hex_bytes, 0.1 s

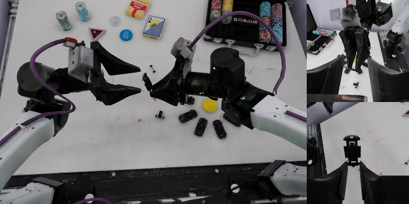R 6 608 283, -95 22 22, 28 28 92, 27. L -45 517 267, 99 -12 9, 9 -1 -100, 47. Camera 803, 0 93 37, 100 0 0

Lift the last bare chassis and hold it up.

85A7F57E191291273ACEB7FC8058077FE8057F36E2
